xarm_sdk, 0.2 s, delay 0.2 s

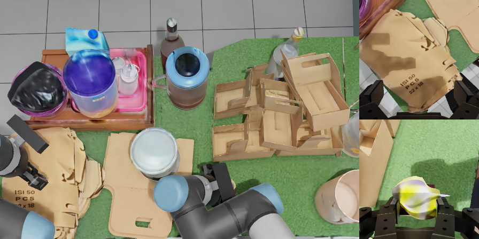R 291 -167 153, 12 -50 -86, -97 -24 1, 37. L 333 307 316, 3 -1 -100, -68 -73 -2, 85. Camera 154 -42 1351, 27 -1 -96, -2 -100 0
right.set_servo_cartesian([290.7, -166.6, 152.7, 179.5, -30.8, -75.8])
right.set_gripper_position(373)
left.set_servo_cartesian([333.2, 306.6, 315.6, -179.1, -1.5, -43.2])
left.set_gripper_position(850)

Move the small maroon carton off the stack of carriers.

right.set_servo_cartesian([289.9, -163.2, 157.0, 180.4, -30.9, -76.8])
right.set_gripper_position(2)
left.set_servo_cartesian([333.2, 306.7, 315.5, -179.1, -1.5, -43.2])
